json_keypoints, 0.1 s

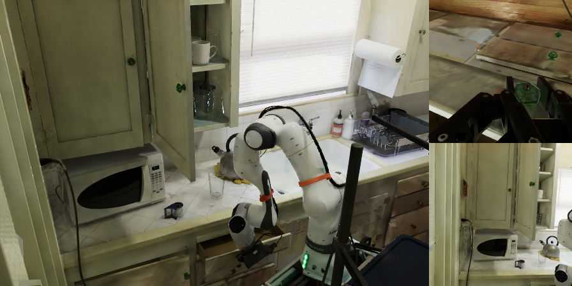R 304 46 -151, 13 -46 -88, 28 86 -41, 33. Camera -649 1148 1142, 67 -60 -43, -67 -74 0
{"arm": {"points": [288.4, 101.9, -46.2, 297.0, 23.4, -140.4, 311.9, 69.1, -162.3]}}

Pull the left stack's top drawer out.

{"arm": {"points": [254.3, 112.3, -47.2, 265.6, 47.4, -148.0, 271.4, 64.9, -156.6]}}
